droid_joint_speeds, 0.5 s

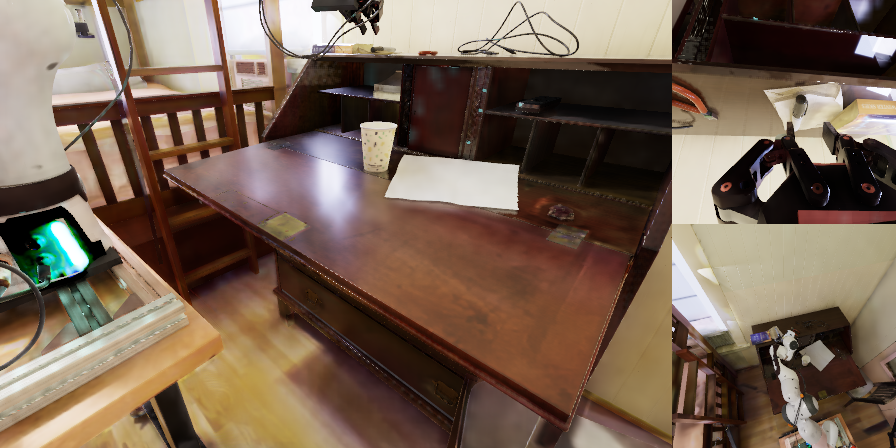R joints 42 38 -52 -87 60 151 -37, 847 22 320, 71 5 -71, -7 100 1, 40. Camera -34 -640 281, 65 59 -48, 67 -74 -1

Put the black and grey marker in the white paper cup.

[-0.07, 0.08, 0.07, 0.07, 0.05, 0.03, -0.02, 0.54]
